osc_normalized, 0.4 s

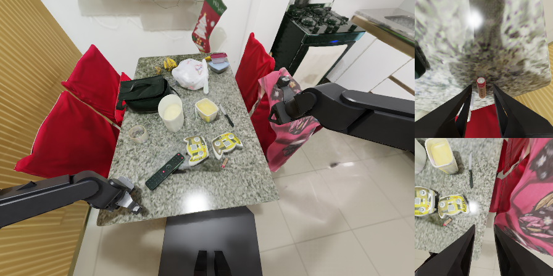R 539 -218 218, 39 14 -91, 34 -94 1, 34. L 295 363 14, 13 22 -97, -85 52 1, 39. Base. Camera 218 24 594, 52 1 -86, 2 -100 0

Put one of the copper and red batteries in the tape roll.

[0.000, 0.000, 0.000, 0.000, 0.000, 0.000, 0.29, 0.000, -0.003, -0.003, 0.000, 0.000, 0.000, 0.90, 0.000, 0.000, 0.000]
